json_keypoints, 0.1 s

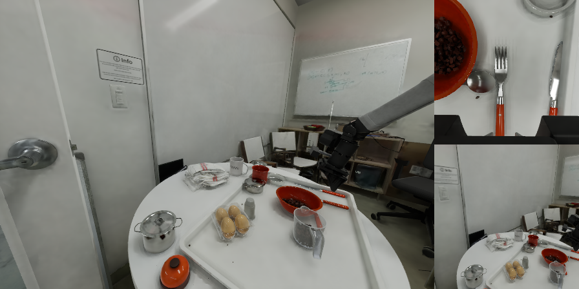R 384 -203 84, 30 4 -95, 17 -99 1, 29. Camera 411 535 400, 62 -74 -25, -76 -64 2
{"arm": {"points": [348.6, -207.5, 198.3, 380.3, -178.5, 83.6, 388.5, -226.7, 84.1]}}

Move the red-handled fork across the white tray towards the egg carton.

{"arm": {"points": [345.9, -206.9, 182.6, 373.5, -177.7, 67.0, 382.0, -225.5, 67.1]}}
